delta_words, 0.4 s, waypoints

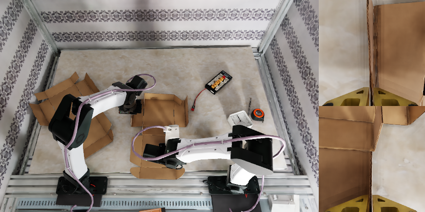R 44 906 335, 8 80 59, 99 -11 0, 1. L -146 922 511, -6 97 25, 100 6 -2, 1. Camera 966, -1 87 50, 100 2 0

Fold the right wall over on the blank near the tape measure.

R left 3 up 13 away 13 tipaway 9 cw 1 tipleft 1 close 1 L tipaway 0 close 1
